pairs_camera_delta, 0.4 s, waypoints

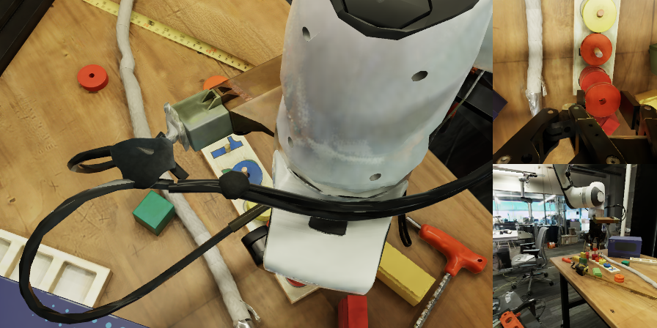R 61 79 499, -1 46 89, 87 -44 24, 35. Camera 560, 2 -47 -88

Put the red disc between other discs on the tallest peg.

position x=-1 y=+2 z=+4 rotation rx=-0.2 ry=+0.0 rz=+0.4 grip=-17
